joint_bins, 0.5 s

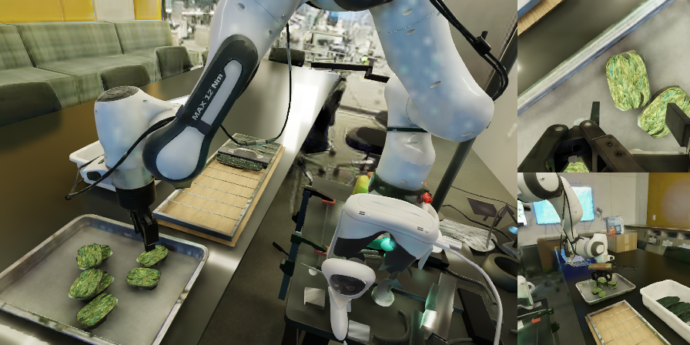R joints 32 39 1 -110 -5 146 -23, 508 330 85, -2 -5 -100, -87 49 -1, 65. Camera 123 716 586, 28 -82 -50, -92 -38 12

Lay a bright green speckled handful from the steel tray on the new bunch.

120 140 132 123 116 144 100 187
